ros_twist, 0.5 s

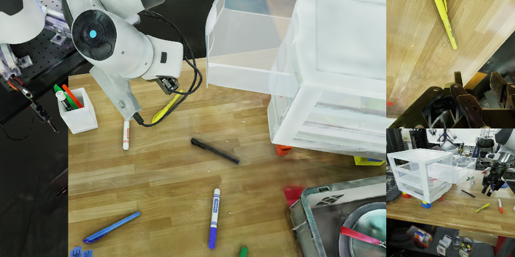R 480 139 130, -14 48 -87, -96 15 24, 36. Camera 860 -186 777, -32 35 -88, 73 68 1

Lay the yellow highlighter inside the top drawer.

twist: {linear: {x: 0.003, y: -0.010, z: -0.037}, angular: {x: -0.27, y: -0.21, z: 0.32}}
gripper: {position: 0.036}
